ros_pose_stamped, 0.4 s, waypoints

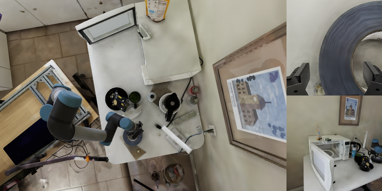R 544 -266 51, 16 -30 -94, -86 -50 1, 64. Camera 629 -106 1525, 1 6 -100, 97 -22 0
pose: {position: {x: 0.5443, y: -0.2662, z: 0.0509}, orientation: {x: 0.854, y: -0.491, z: 0.148, w: 0.091}}
gripper: {position: 0.0638}

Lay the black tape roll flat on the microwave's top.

pose: {position: {x: 0.5495, y: -0.2738, z: 0.0315}, orientation: {x: 0.853, y: -0.491, z: 0.152, w: 0.089}}
gripper: {position: 0.0237}
